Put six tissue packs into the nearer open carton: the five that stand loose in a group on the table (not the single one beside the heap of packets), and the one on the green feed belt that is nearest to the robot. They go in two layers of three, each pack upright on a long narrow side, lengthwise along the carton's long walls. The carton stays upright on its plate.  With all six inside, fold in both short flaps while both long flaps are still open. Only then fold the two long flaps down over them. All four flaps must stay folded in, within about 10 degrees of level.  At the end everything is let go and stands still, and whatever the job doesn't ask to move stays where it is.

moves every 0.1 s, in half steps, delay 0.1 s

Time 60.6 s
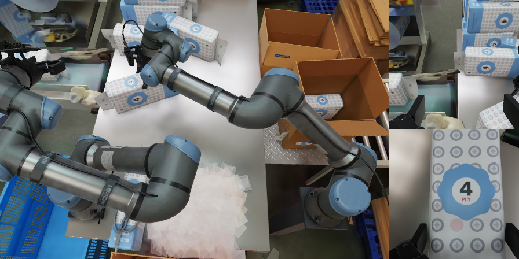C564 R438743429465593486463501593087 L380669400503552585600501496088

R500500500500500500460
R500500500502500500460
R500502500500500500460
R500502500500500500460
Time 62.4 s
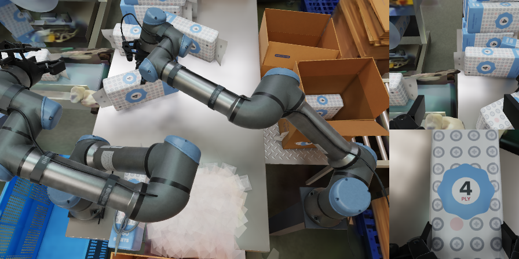C564 R438735429465593486463500593074 L380669400503552585600501496088

hold
R498494500
R498494500
R498494500
R498496500
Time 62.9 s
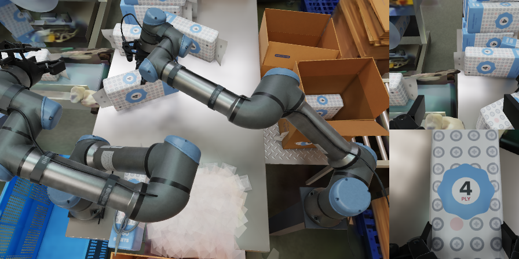C564 R438736429465593486463500593074 L380669400503552585600501496088

hold
hold
hold
hold
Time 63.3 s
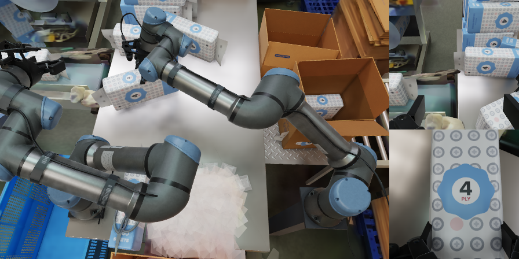C564 R438735429465593486463500593074 L380669400503552585600501496088

R515496511
R556476546500502498490
R622446592502506498490
R694410634504508497490
R759388654504510497490
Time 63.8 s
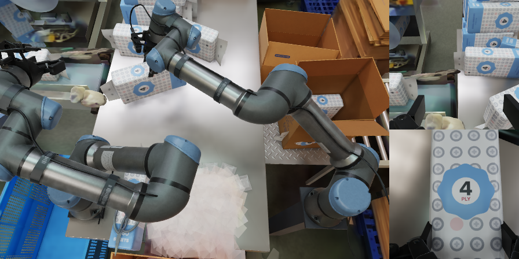C564 R452730439466593487465500594074 L380669400503552585600501496088

R684420604502506498490
R721414596500508498490
R784398592500510498490
R757410581502510498490
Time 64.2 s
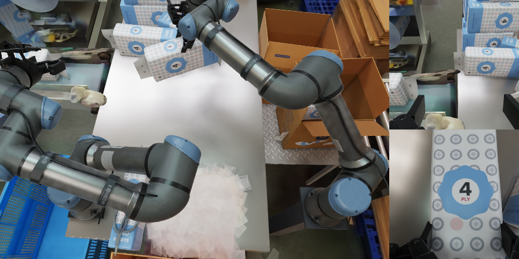C564 R492714460467594489469500595074 L380669400503552585600501496088

R771404550502510500490
R820398519500512500490
R789410517500512500490
R781412478500512500490
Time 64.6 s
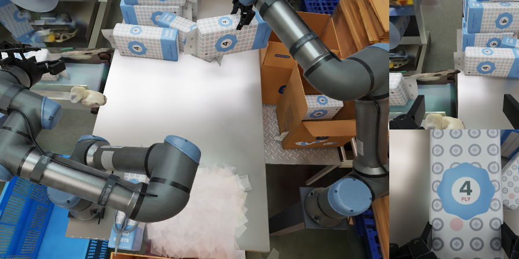C564 R549695470467594492477500597074 L380669400503552585600501496088

R804416439500512500490
R774424441500512500490
R741430411500510502490
R745436377498510502490
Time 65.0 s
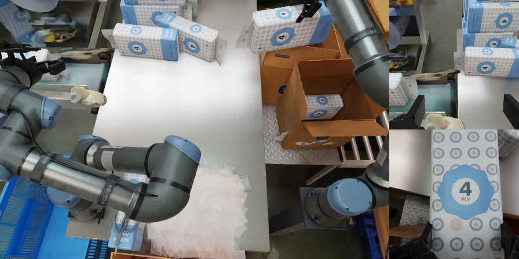C564 R597682462466594494484500599074 L380669400503552585600501496088

R718444389500510500490
R674452379500510502490
R664460361500510502490
R699454313501512504490
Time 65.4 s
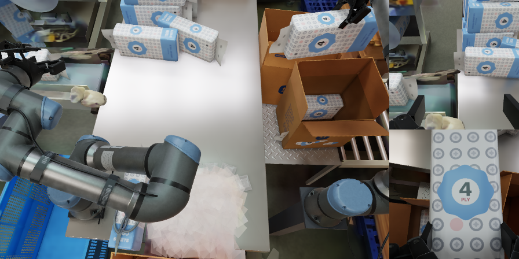C564 R634672441465594496490501599074 L380669400503552585600501496088

R641466339501510504490
R593478375501508504490
R552488422
R522494465
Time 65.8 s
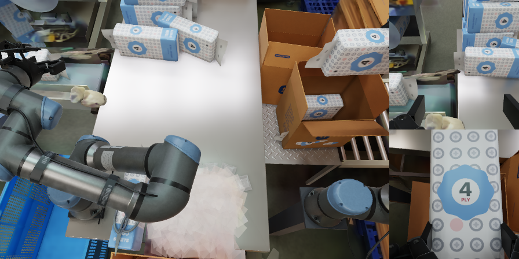C564 R660666413463593498496500600074 L380669400503552585600501496088

R504498491
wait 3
R501508506
R506534521
R511572543
